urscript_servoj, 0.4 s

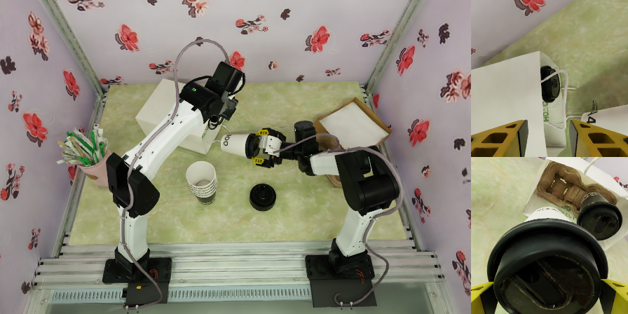R joints 16 105 46 28 -46 -53, 381 -70 105, 37 86 -35, 87 -19 45, 74. L joints -38 113 119 -56 -22 5, 443 42 272, 69 -6 -72, -43 -84 -33, 32. Camera -168 8 965, 51 0 -86, -2 -100 0
servoj([0.2757, 1.8328, 0.8059, 0.4849, -0.8107, -0.9243]) # right
rq_move(53) # right
servoj([-0.6680, 1.9756, 2.0739, -0.9732, -0.3770, 0.0789]) # left
rq_move(167) # left

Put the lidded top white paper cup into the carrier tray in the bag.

servoj([0.3126, 1.8781, 0.8533, 0.5899, -0.8075, -0.9114]) # right
rq_move(63) # right
